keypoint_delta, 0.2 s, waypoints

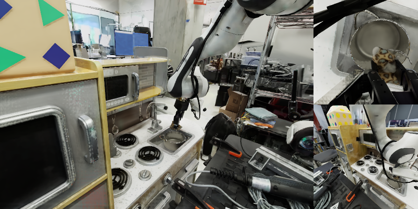R 133 420 772, -10 99 9, -39 4 -92, 32. Camera 495, 2 36 93, 100 -5 0

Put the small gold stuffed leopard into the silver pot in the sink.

R497536502486501471511498530
